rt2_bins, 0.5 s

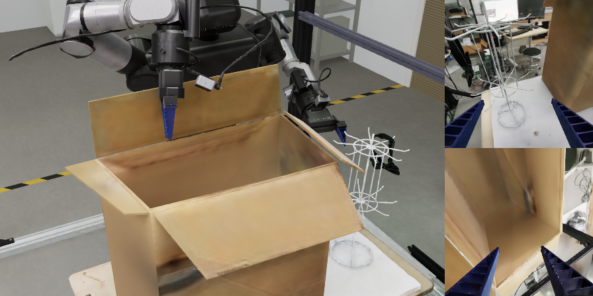R 398 -300 619, 38 -16 -91, 87 -26 41, 64. L 249 313 348, 93 -27 -24, -29 -96 -2, 103. Camera 1421 -718 1223, -76 41 -50, 48 88 0

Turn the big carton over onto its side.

0 83 196 106 151 186 177 131 128 128 128 128 128 128 0
